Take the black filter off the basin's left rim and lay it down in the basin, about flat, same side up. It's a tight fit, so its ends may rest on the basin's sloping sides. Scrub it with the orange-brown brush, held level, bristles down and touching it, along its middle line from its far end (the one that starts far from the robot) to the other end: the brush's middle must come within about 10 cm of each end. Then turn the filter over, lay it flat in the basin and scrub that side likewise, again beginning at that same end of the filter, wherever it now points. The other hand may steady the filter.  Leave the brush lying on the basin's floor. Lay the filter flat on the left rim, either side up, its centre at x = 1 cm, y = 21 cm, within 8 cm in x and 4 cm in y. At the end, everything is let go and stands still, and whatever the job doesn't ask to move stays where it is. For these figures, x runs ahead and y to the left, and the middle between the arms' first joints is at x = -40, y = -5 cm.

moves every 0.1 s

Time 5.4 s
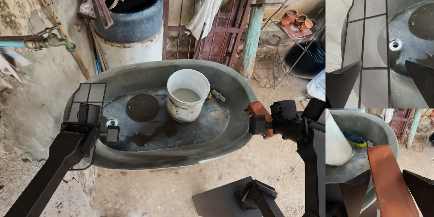C561 R591647322492572569599501511057 L429660315473580554595532500086

R472482485499494499490 L494496498508506512500
R458491477499491499490 L497498499504503506500
R450497475499489500490
R449497476499488500490
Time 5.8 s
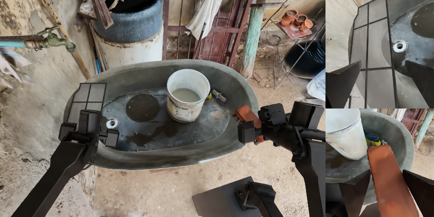C561 R574643314484573566597500524057 L428659315469574559592540497086

R447497482500485500490
R444497487500482501490
R443497491500482501490
R443497492501482501490
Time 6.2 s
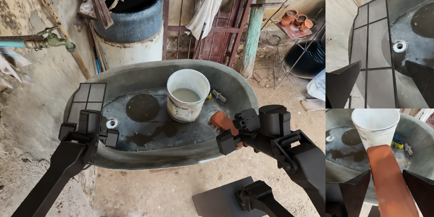C561 R551642309468573560588501547057 L428659315469574559592540497086

R455497494502487501490
R467498496501491501490
R484498498500496501490
R494499500
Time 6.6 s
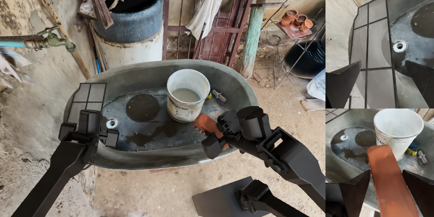C561 R540641308461572557583501556057 L428659315469574559592540497086

hold
hold
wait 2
L498503504499499500500
L496507509499498499500
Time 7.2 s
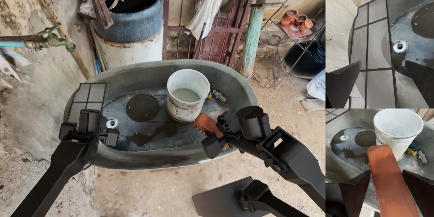C561 R540641308461572557583501556057 L428659316469575559592540498086

L496506508
L496508505
L495511503500499501500
L494514502
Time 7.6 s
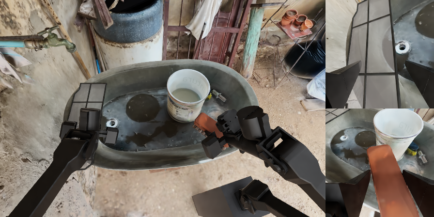C561 R540641308461572557583501556057 L426663318468575558592540499086

L495512501
L495511501
L495512501500499501500
L496508500500499500484
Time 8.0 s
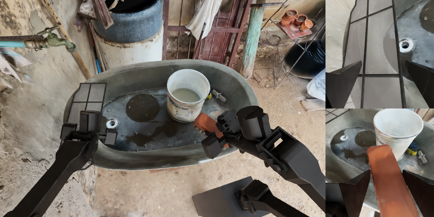C561 R540641308461572557583501556057 L423667318466574558591541501080

L497504500500500500484
L498503500500501500482
L500506499499501499489
L499504499499500500476
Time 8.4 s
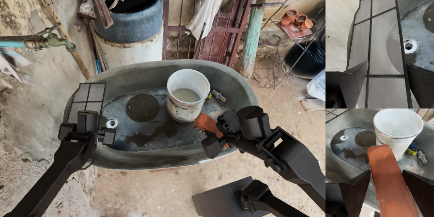C561 R540641308461572557583501556057 L422666319465572559590543501058

L500506498498500499480
L502502498499500499468
L502500498498500499473
L504494498498500499461
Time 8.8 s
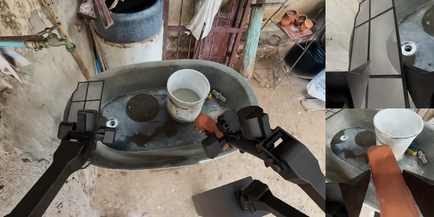C561 R540641308461572557583501556057 L422664319465572561590543502047

L505490497498500499465
L504487497498500499466
L502485497498500499472
L499483498498500499476
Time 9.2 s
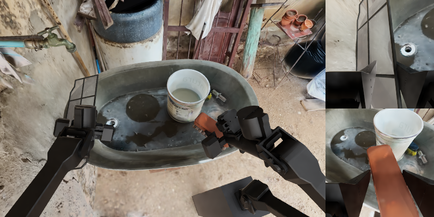C561 R540641308461572557583501556057 L422657318464573559590543502025

L498482498499501499480
L493480499499501499478
L490478499499501499482
L484475499499501499484
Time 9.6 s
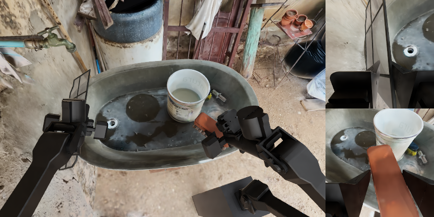C561 R540641308461572557583501556057 L419649318465574558590543501013

L479474499499501499487
L478472499500500499490
L481470500500500499493
L490474500
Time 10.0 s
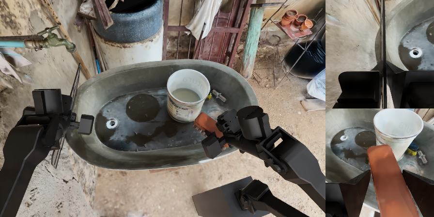C561 R540641308461572557583501556056 L411637318467575558591540501002

L497478501
L500489501
L500496500
hold
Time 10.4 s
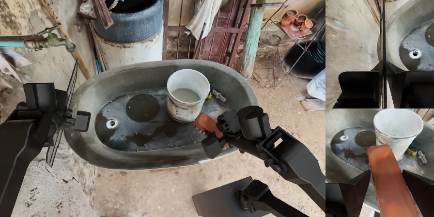C561 R540641308461572557583501556056 L411632319467575558592540500002

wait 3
L512500504501500498498
L523500507501500496498
L541499513502499491498
L552497517503497487498
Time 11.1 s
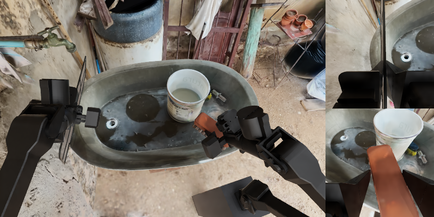C561 R540641308461572557583501556056 L423632322472576559594533502002

L557503518502495486498
L556509517502494486498
L553517517501494488498
L551521517501494488498
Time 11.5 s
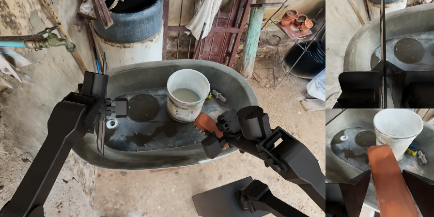C561 R540641308461572557583501556056 L445637329481579558598516510002

L546527515501497491498
L540531513500499494498
L529527509500500497498
L521520506500500498498
